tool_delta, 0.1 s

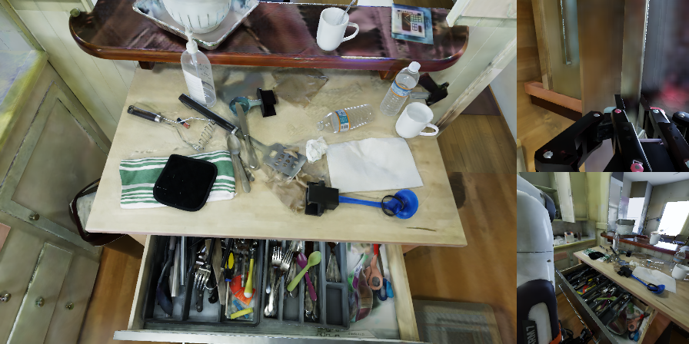R 250 933 -75, 1 56 83, 3 -83 56, 21. Camera 802, 1 89 46, 100 -1 0

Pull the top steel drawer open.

R500467451501498499479
